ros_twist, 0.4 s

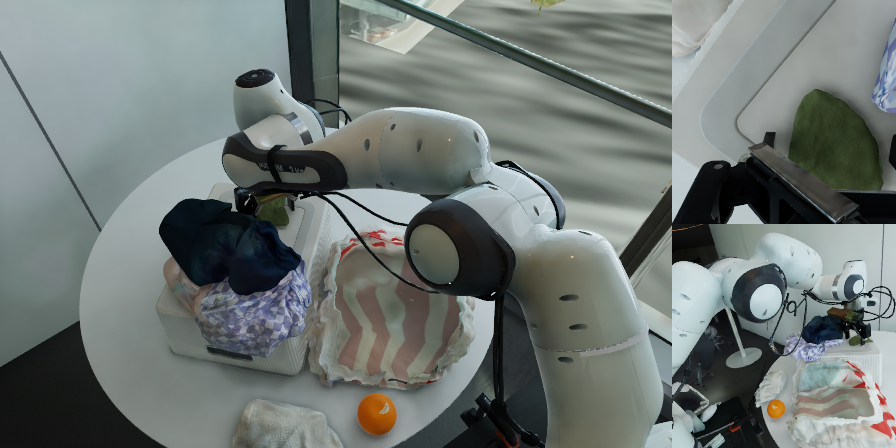R 749 87 165, -1 0 -100, 4 100 0, 84. Camera 60 336 969, 56 -33 -76, -51 -86 0

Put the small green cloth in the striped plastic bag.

twist: {linear: {x: -0.001, y: 0.000, z: 0.000}, angular: {x: 0.00, y: 0.00, z: 0.00}}
gripper: {position: 0.084}
